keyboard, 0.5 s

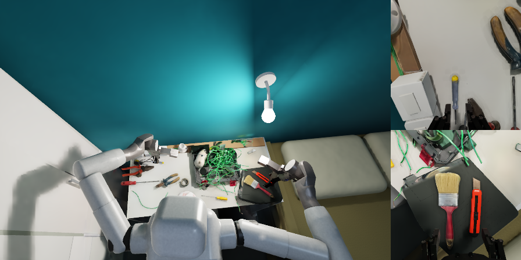R 413 1104 266, -18 98 6, 61 7 79, 69. L -245 1188 419, 1 100 -1, -8 -1 -100, 23. Camera 1265, 0 88 47, 100 0 0

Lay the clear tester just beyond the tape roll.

L> f10 w2 i2 x1
